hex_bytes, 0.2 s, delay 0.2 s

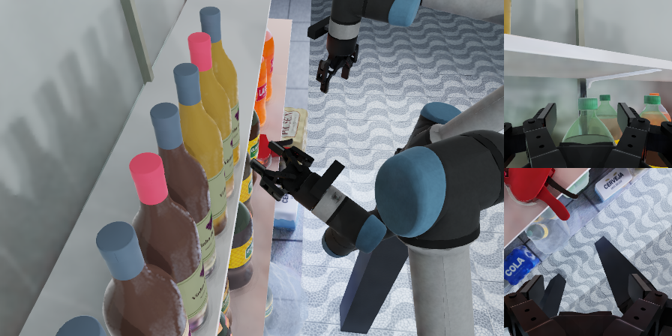R 232 674 955, 2 100 1, 72 -2 69, 85. L 29 650 645, -78 -27 57, 59 0 81, 62. Camera 982, 0 73 68, 100 0 0

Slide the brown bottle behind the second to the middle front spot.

done
